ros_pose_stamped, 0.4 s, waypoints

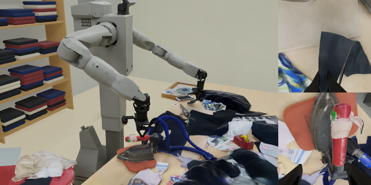R 376 -589 199, -7 19 -98, -38 90 20, 65. L 643 315 69, -9 -18 -98, -91 42 0, 9. Base. Camera 684 -1800 881, -24 91 -34, 97 25 0
right_pose: {position: {x: 0.3763, y: -0.5895, z: 0.1992}, orientation: {x: 0.196, y: -0.975, z: -0.101, w: 0.018}}
right_gripper: {position: 0.0645}
left_pose: {position: {x: 0.6434, y: 0.3154, z: 0.0687}, orientation: {x: 0.535, y: -0.838, z: 0.054, w: 0.087}}
left_gripper: {position: 0.0086}
base: {forward: 0.0000, left: 0.0000, turn_left: 0.000}

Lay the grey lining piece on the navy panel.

right_pose: {position: {x: 0.3764, y: -0.5894, z: 0.1993}, orientation: {x: 0.196, y: -0.975, z: -0.100, w: 0.019}}
right_gripper: {position: 0.0653}
left_pose: {position: {x: 0.6390, y: 0.3331, z: 0.1128}, orientation: {x: 0.538, y: -0.834, z: 0.064, w: 0.100}}
left_gripper: {position: 0.0000}
